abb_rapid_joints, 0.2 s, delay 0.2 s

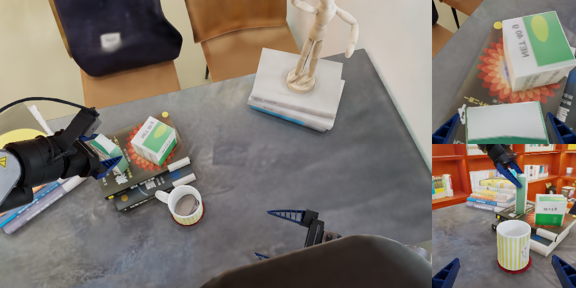R joints 2 -72 65 -109 144 45 79, 215 -114 170, 57 82 -11, 82 -57 0, 85. L joints -54 63 -60 -78 -69 -38 -39, 500 184 156, 37 -56 -74, -84 -55 0, 77. Camera 141 15 902, 37 -10 -92, -26 -97 0
T_ROB_R: MoveAbsJ [1.7,-71.9,65.1,-109.1,144.0,44.8,79.1], vmax, fine, tool0;
T_ROB_R: g_MoveTo 85.2;
T_ROB_L: MoveAbsJ [-53.8,62.5,-59.9,-77.9,-68.8,-38.3,-39.5], vmax, fine, tool0;
T_ROB_L: g_MoveTo 77.2;

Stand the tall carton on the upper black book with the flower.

T_ROB_R: g_MoveTo 85.7;
T_ROB_L: MoveAbsJ [-53.6,64.3,-59.6,-79.4,-68.3,-38.8,-39.7], vmax, fine, tool0;
T_ROB_L: g_MoveTo 81.7;
